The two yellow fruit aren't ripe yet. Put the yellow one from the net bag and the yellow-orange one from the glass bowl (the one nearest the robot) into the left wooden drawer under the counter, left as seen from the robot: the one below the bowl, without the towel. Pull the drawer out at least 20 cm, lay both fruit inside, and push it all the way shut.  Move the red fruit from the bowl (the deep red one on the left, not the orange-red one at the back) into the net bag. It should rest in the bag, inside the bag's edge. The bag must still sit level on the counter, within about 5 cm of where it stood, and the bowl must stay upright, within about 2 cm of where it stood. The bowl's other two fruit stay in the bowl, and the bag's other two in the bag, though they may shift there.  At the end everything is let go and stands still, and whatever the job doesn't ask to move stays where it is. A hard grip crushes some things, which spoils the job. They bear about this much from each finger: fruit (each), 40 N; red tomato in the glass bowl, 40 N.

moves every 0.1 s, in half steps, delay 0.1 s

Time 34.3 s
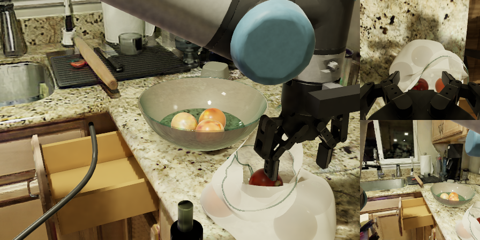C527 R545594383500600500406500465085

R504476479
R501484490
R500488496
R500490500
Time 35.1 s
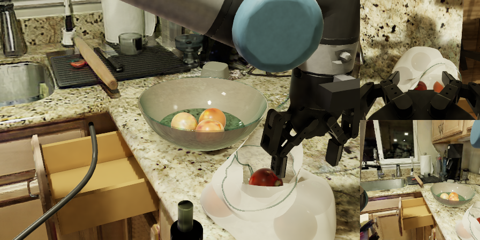C527 R546590381500600500406500465085

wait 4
R499514503
R499526503
R501526502
R500534500
R500540500
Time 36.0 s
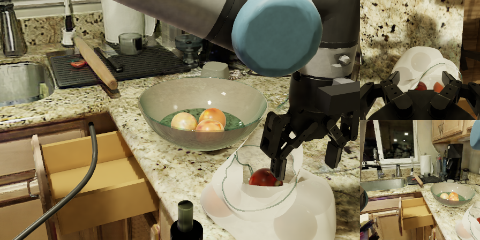C527 R546592381500600500406500465085

R500534500
R500540500
R500544500
R500536500
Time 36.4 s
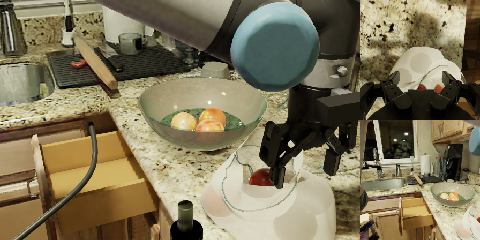C527 R546596381500600500406500465085

R500540500
R500542500
R500536500
R500540500
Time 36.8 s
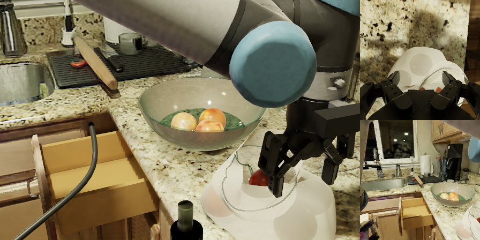C527 R545600381500600500406500465085

R500544500
R500536500
R500540500
R500542500
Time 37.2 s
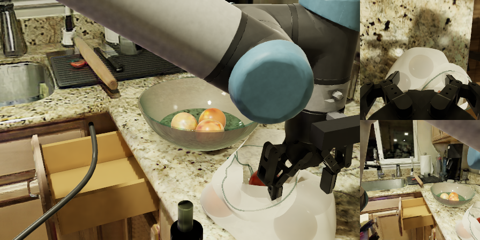C527 R545604381500600500406500465085

R500548500
R500552500
R500542500
R500544500
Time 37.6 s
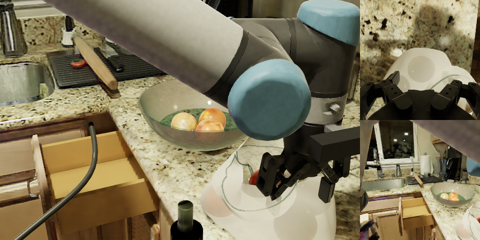C527 R546608381500600500406500465085

R500544500
R500536500
R500540500
R500542500
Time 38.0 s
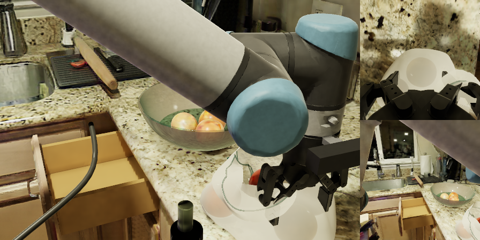C527 R546613381500600500406500465085

R500536500
R500534500
R499530498
R499528498
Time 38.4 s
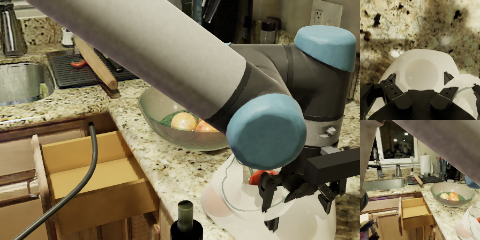C527 R546617381500600500406500465085

R499524498
R500520500
R500514500
R500510500500500500460
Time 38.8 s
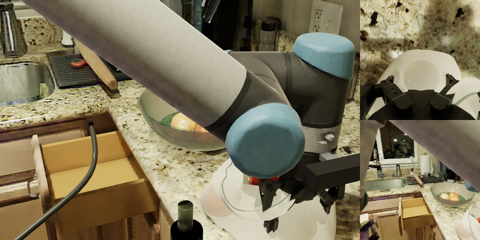C527 R546619381500600500406500465085

R500508500500500500460
R499508498500500500460
R499506498
R499504498500500500460
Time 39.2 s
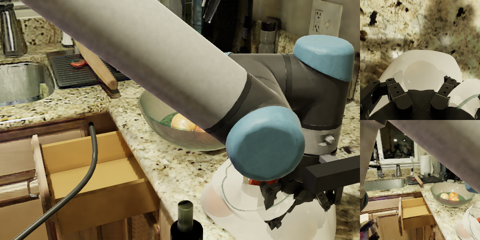C527 R546620381500600500406500465061

R499504498500500500471
R497504499501500502472
R497502499501500502472
R497502499501500502472
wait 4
R497468499
R496434500
R482396506
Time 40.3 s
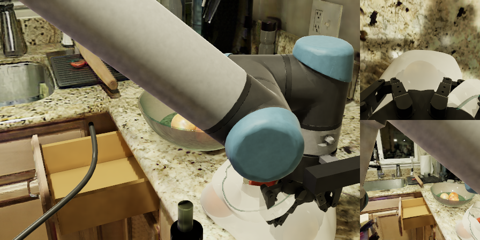C527 R546618381500600500406500465059

R469364511
R440356521
R414358532
R392368541
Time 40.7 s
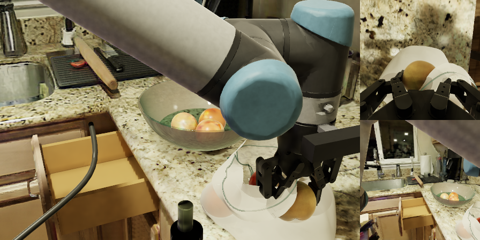C527 R541604382500600500406500465059

R374380546
R364390550
R393418540
R391422539
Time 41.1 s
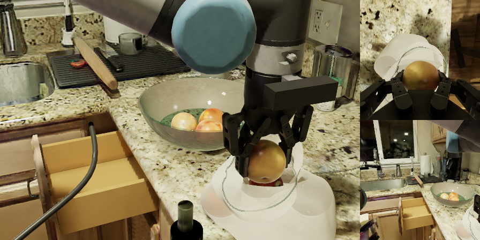C527 R527590387500600500406500465059

R421444528
R442460520
R463476512
R479486508
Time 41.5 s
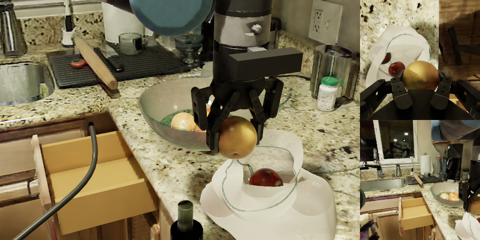C527 R519584390500600500406500465059

R487492505
R492494502
R497498502
hold
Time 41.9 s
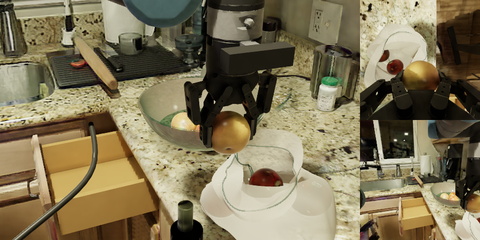C527 R517583391500600500406500465059

hold
hold
hold
hold
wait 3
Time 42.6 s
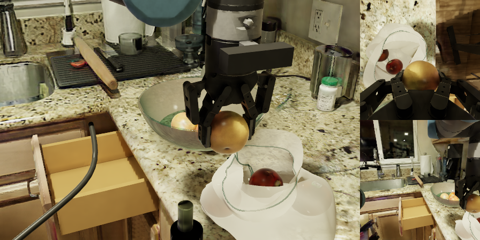C527 R517583391499600501406499465059

hold
hold
R502498499
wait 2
R494498513
R468502551
R429508604499498498490
R379516661
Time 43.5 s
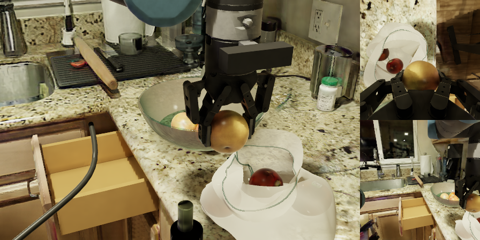C527 R516583393500600501406500465059

R325522707500496500490
R346520672
R306524683
R273528682498496501490
